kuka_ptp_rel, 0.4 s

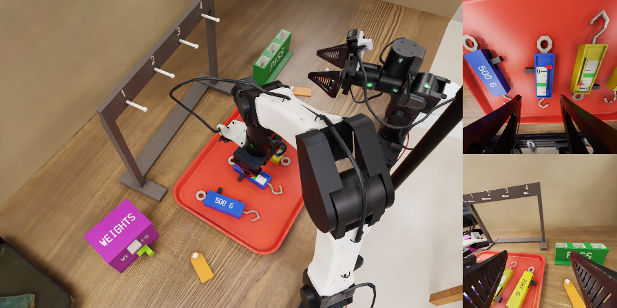R joints 2 2 0 -1 -8 6, 243 -217 198, 99 17 -4, 16 -98 -11, 93. L joints -38 106 73 -57 -1 -32, 263 46 77, 2 0 -100, -11 -99 0, 57. Camera 110 415 794, 26 -44 -86, -86 -51 0

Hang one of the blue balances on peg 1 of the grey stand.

L: PTP_REL {A1 0.15, A2 0.00, A3 -0.05, A4 0.03, A5 0.00, A6 0.14}
L: GRIP(55.6)
